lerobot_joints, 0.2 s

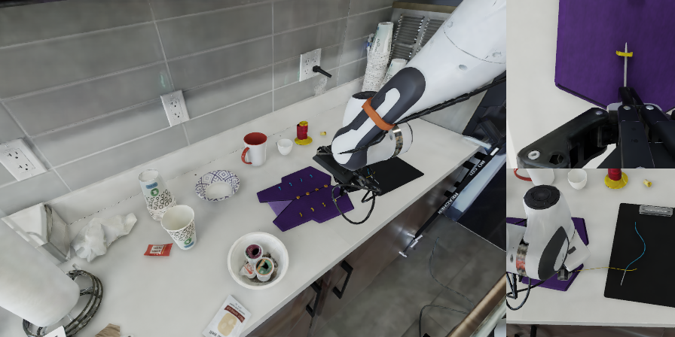R joints 16 24 -17 -134 14 156 79, 510 -17 19, -1 0 -100, 100 -2 -1, 2. Camera 159 500 631, 67 -35 -65, -51 -86 -6
{"j1.pos": 16.4, "j2.pos": 23.7, "j3.pos": -16.5, "j4.pos": -133.9, "j5.pos": 14.3, "j6.pos": 156.4, "j7.pos": 78.9, "grip.pos": 2}

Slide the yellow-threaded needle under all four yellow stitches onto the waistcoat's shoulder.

{"j1.pos": 16.4, "j2.pos": 23.7, "j3.pos": -16.6, "j4.pos": -134.1, "j5.pos": 14.2, "j6.pos": 156.7, "j7.pos": 78.9, "grip.pos": 32}
